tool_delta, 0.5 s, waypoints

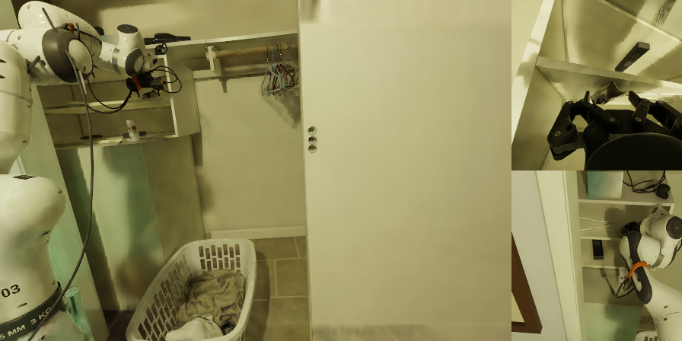R -523 -157 1176, -25 59 77, -95 0 -31, 88. Camera 867, -2 23 97, 100 9 0

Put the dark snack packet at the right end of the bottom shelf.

R501498500501500500500
